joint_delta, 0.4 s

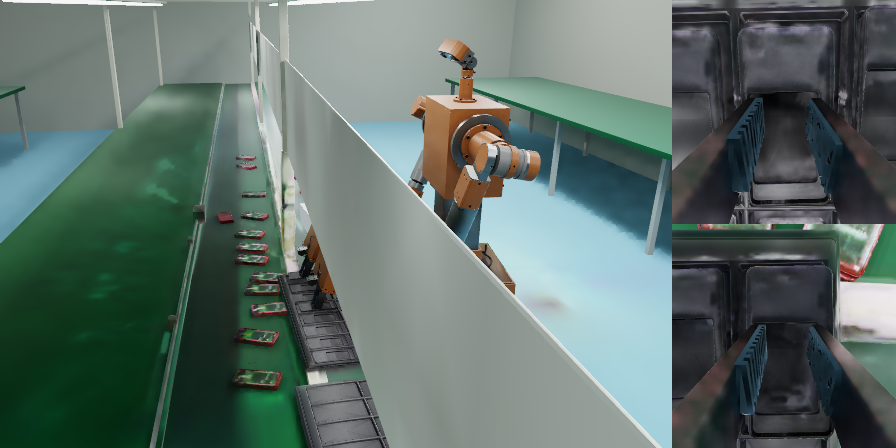R joints 116 -101 -102 -87 -9 92 7, 477 -133 29, 40 3 -92, 9 -100 1, 27. L joints -101 -107 141 -91 18 102 -54, 450 84 22, 30 4 -95, 10 -99 -1, 27. Camera 563 1713 879, -10 -93 -34, -99 10 0

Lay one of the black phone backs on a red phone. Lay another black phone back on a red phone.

R592499539591463501533512 L447510450511455498545511
